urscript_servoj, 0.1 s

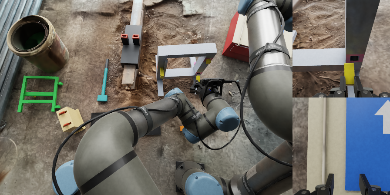R joints -101 -126 -68 -67 90 4, 734 -532 176, 18 -5 -98, -26 -97 1, 42. L joints -141 -124 -102 -15 129 -48, 463 -274 97, 74 9 -67, 11 -99 -1, 15. Camera 159 -57 831, 27 6 -96, 8 -100 -4
servoj([-1.7711, -2.1939, -1.1847, -1.1718, 1.5687, 0.0659]) # right
rq_move(133) # right
servoj([-2.4694, -2.1708, -1.7804, -0.2704, 2.2488, -0.8396]) # left
rq_move(211) # left

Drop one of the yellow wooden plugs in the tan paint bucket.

servoj([-1.8218, -1.9893, -1.6162, -0.7329, 1.5802, 0.0168]) # right
servoj([-2.4967, -2.0676, -1.9145, -0.1241, 2.3740, -0.7920]) # left
rq_move(255) # left
